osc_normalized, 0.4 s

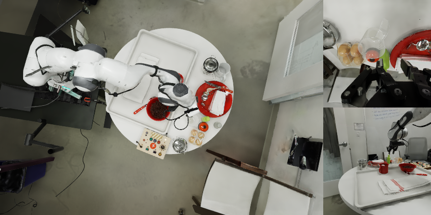R 855 -99 154, 37 -14 -92, 23 97 -6, 41. Camera 675 -247 1351, -2 11 -99, 99 15 0

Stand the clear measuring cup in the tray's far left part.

[0.032, -0.063, -0.027, -0.003, -0.042, -0.029, 0.04]
